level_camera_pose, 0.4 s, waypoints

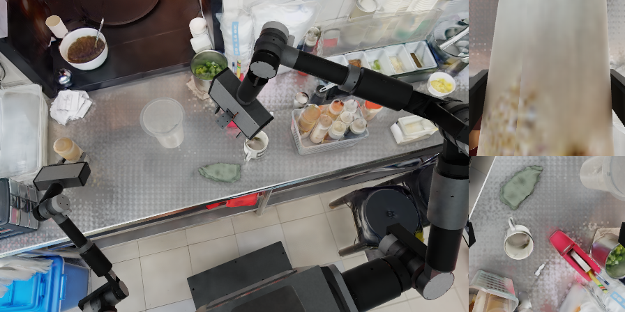R -17 741 376, -24 97 11, -67 -24 71, 82. L -595 1086 414, -9 56 83, -99 1 -11, 60. Base. Camera 1157, 0 93 36, 100 0 0
R496685344476597511433476571082 L351772354491556583401501489060 B500500500

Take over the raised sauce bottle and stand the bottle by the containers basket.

L351772354491556583401501489082
